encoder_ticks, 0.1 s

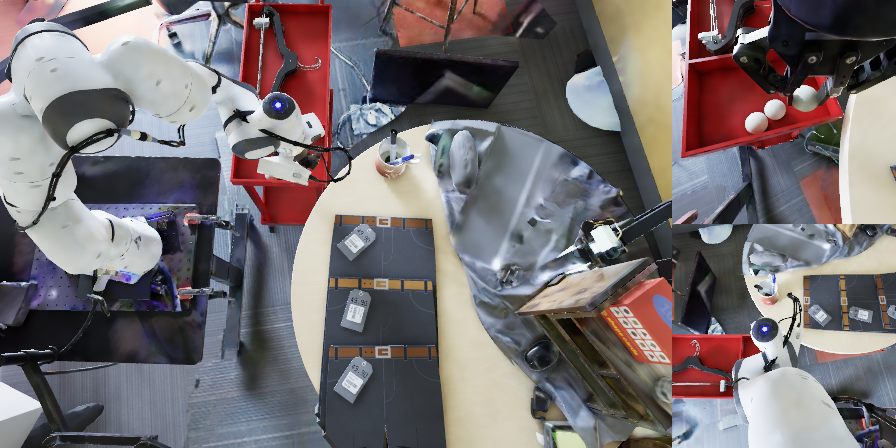R joints 46 26 -14 -135 15 161 -55, 449 253 43, 4 -1 -100, 96 -29 4, 43. Camera 559 -212 1197, 0 24 -97, 100 0 0
2573,2347,1890,515,2218,3879,1425,43

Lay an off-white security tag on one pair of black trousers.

2536,2307,1820,500,2226,3848,1473,20
